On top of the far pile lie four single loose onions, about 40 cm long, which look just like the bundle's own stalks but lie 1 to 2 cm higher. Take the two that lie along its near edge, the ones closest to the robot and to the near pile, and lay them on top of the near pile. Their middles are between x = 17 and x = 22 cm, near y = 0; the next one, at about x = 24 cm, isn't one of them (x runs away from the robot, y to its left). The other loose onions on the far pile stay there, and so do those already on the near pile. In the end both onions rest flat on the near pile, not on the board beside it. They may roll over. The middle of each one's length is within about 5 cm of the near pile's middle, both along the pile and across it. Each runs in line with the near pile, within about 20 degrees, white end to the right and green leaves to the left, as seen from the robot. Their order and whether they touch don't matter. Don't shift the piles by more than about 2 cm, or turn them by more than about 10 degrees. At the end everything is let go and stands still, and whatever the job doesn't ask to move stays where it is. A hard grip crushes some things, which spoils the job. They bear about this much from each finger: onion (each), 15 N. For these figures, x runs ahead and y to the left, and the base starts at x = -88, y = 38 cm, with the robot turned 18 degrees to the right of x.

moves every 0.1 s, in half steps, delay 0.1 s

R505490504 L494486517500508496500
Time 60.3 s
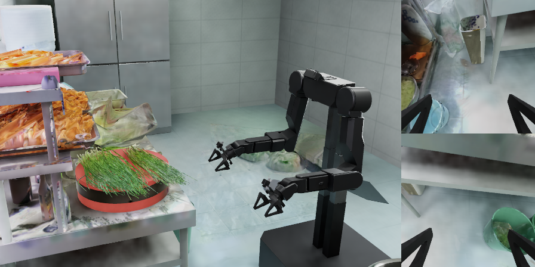C520 R522741768418553478466486593099e630717815 L571739641424553462466517592099e683716677

R511480500497498503500 L486474531498514493500
R520458510497498507500 L468442556497528490488
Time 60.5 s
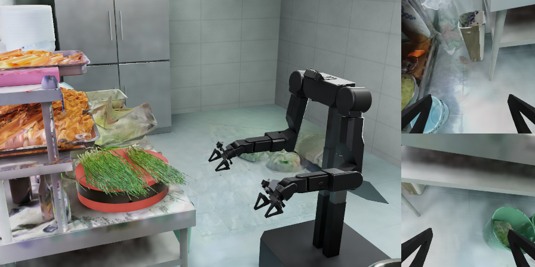C520 R522740768418553479466486593099e630717816 L571740644426557464468517593099e683716676

R530448518497498507500 L457416567496536488489
R534436524496498509500 L449398571493538491486
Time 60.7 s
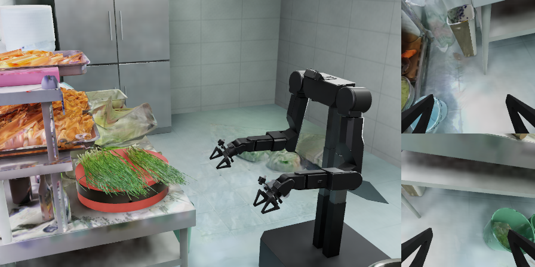C520 R525737769417552478466486593099e632717817 L569738651427563473480518596091e681716674

R534428524496498511500 L451400573493538491492
R534424522496496511500 L455410579494540487487
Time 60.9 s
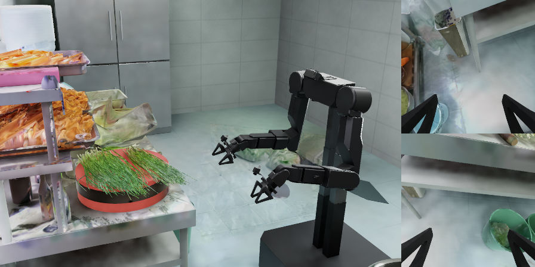C520 R528731772416550478467486593099e636717820 L564730658428567482494520598082e676714671

R534426522498496512500 L456412575494540487491
R534426524497498514500 L455410573494538489487
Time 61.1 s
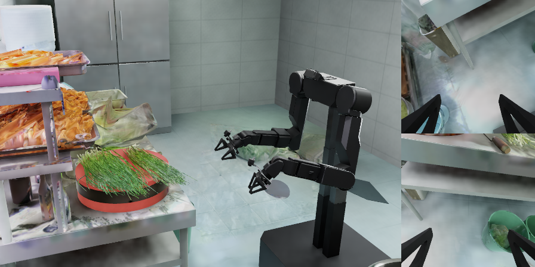C520 R531725774415547476466486593099e639716823 L561723667431572493510520598073e669712668

R536428523496498511500 L455414573494538487492
R537428521496498509500 L454416581497538486487
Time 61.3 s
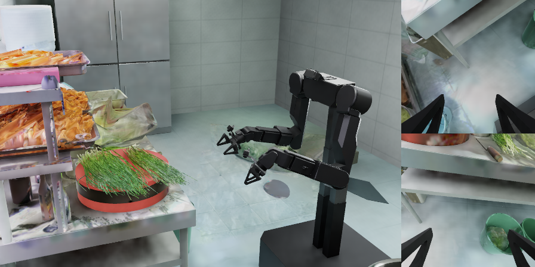C520 R535718776414544476467486593099e642716825 L557716674436577500525520595065e660709665

R534424522498496512500 L453420583497538486492
R536424523497496514500 L452430593499538485487e391436482
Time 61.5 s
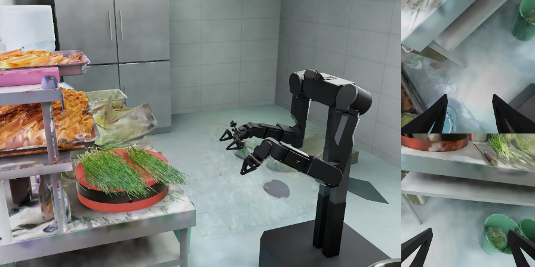C520 R537714778413543476467486593099e644715827 L555709678440580505535520592059e653706663

R538428525498498512500 L453436589499538480492e393406455
R537430521496498509500 L455436577493538480487
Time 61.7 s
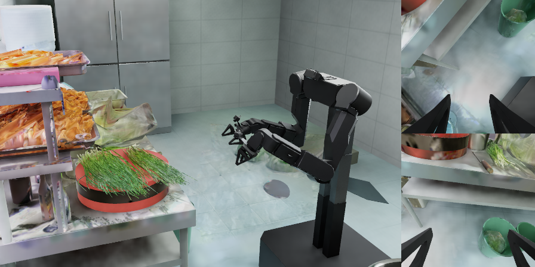C520 R542705781411539474467486593099e647714831 L550700692448584518552515584048e640697661

R535428520496496511500 L457438561490536481492
R533432519498496512500 L461444551489534479487e401344458
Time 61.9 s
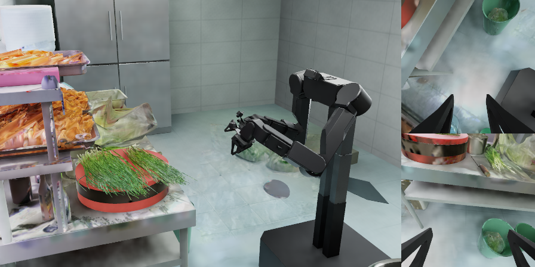C520 R545699783411536473467487593099e649713833 L546692703457587525566511575039e629685656

R531442518499498508500 L460448555489532479492e402344486
R525452512497498507500 L460454543487526482490
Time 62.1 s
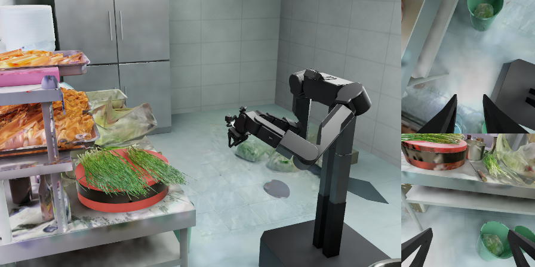C520 R548693786410534473467486593099e651712836 L543686710468590529576506565031e619670653

R522456510499498508500 L465460542493522485494
R516472508 L477476549499518487494e449420532
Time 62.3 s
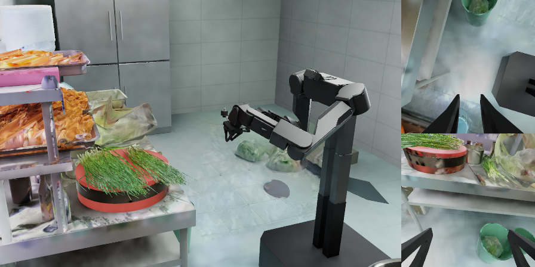C520 R550689787409531472467486593099e652711837 L540681712475593528581504558025e612658653

R513478505 L479482533497512492500e463430524
R507486503 L486488510497506497500
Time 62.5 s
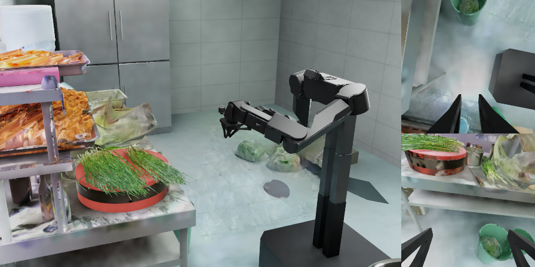C520 R552687788409531472467485593099e653710838 L538679717481594529585501553022e608651656

R504492500499498504500 L491496507
R503496499 L498500510e493476502
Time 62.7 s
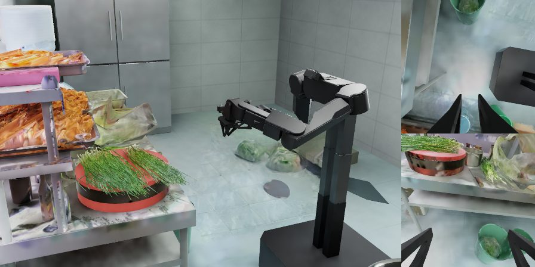C520 R552686788409530472467485593099e653710839 L537677717482594528585501552021e606647656

L499498513e493476502
L496496499
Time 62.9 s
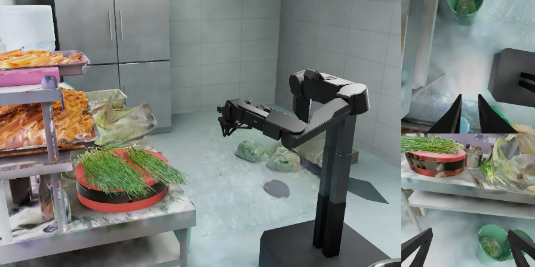C520 R552685789409530472467485593099e653710839 L537678719483594530586499551021e606646657

L497496501
L497494501
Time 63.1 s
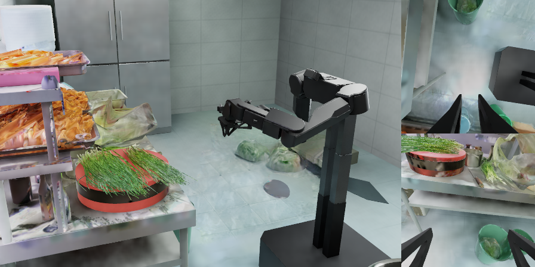C520 R552686789409530472467486593099e653710839 L537678719483594529586500550021e606645657

hold
hold
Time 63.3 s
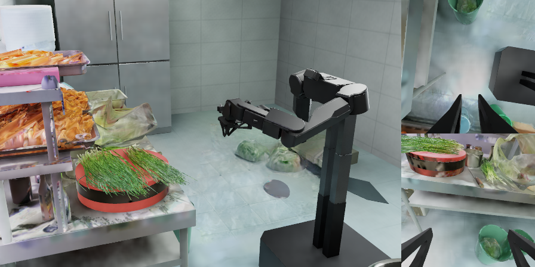C520 R552686789409529472467486593099e654710839 L537678719483594529586500550021e606645657

hold
hold
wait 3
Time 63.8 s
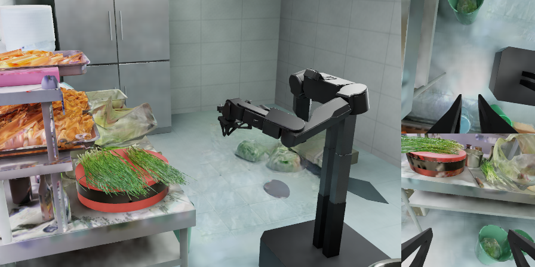C520 R552686788409529472467486593099e653710839 L537678719483594529586500551021e605645657

B505499500
B510498500
B514498500
B518497500
B520496500
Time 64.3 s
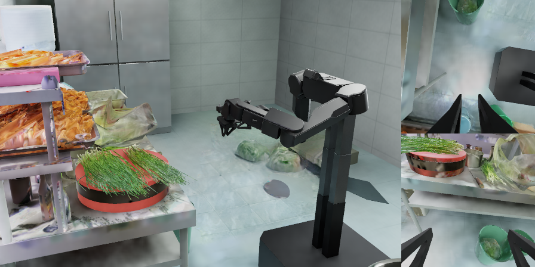C520 R551686788409529472467486593099e652710839 L535678718483594529586500551021e604645656

B521495500
B521495500
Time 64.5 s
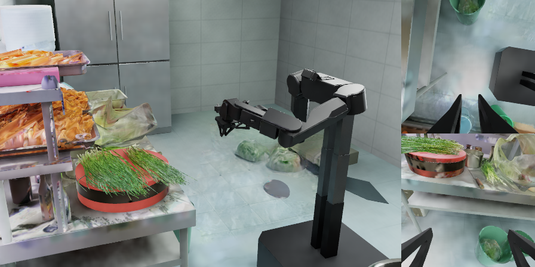C520 R549686787409529472467486593099e650710838 L533678718483594529586500551021e602645656

B521495500
B521495500
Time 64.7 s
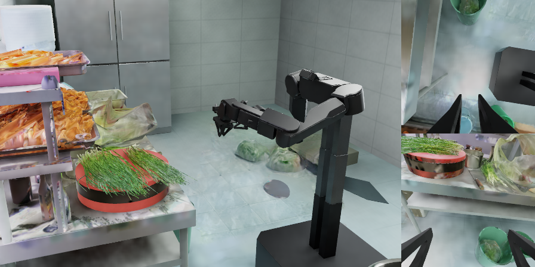C520 R546686787409529472467486593099e647710838 L530678717483594529586500551021e599645655

B520495500
B520495500
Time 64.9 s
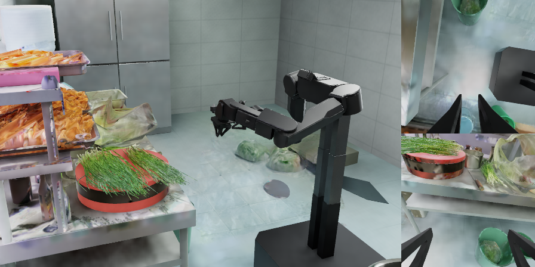C520 R544686786409529472467486593099e645710837 L528678717483594529586500551021e597645655

B520496500
B520496500
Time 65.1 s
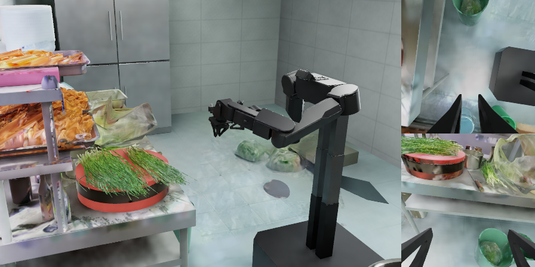C520 R541686786409529472467486593099e642710837 L525678716483594529586500551021e594645654

B521496500
B521495500
